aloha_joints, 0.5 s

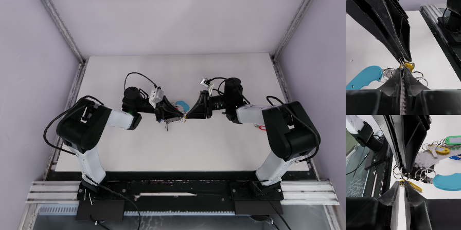R joints 17 100 44 39 -77 20, 278 -49 164, -9 99 -6, 81 3 -59, 2. L joints -26 109 44 70 73 -7, 279 -4 167, -15 -99 4, -99 15 3, 2. Camera -115 -1 853, 49 3 -87, 0 -100 -3
[-0.450, 1.898, 0.760, 1.225, 1.270, -0.119, 0.02, 0.294, 1.750, 0.772, 0.687, -1.343, 0.348, 0.03]

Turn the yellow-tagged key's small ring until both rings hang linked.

[-0.459, 1.891, 0.755, 1.222, 1.260, -0.117, 0.00, 0.292, 1.719, 0.817, 0.492, -1.325, 0.298, 0.00]
